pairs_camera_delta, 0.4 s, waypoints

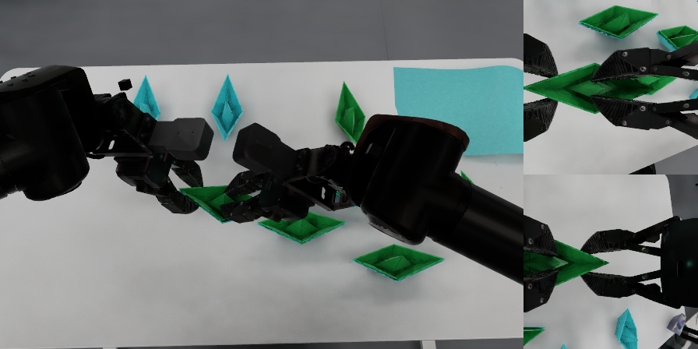R -55 43 764, -66 16 73, 22 -89 40, 17. L -113 38 784, 38 45 81, -20 89 -40, 24. Camera 857, 0 -42 -91

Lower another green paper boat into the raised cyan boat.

R: position x=+0 y=+1 z=+2 rotation rx=+0.3 ry=+0.2 rz=+0.3 grip=+61 | L: position x=+0 y=+0 z=+0 grip=-3
